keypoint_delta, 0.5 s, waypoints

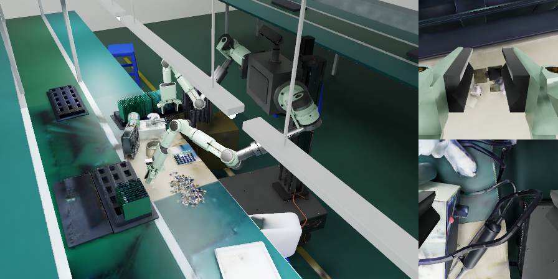R -250 1178 2034, 0 100 2, 94 -1 34, 75. L -313 1225 1438, -46 88 -13, -27 0 96, 24. Camera 1282, 0 56 83, 100 0 0

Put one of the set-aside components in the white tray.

R500500500 L573481358493495482508502498
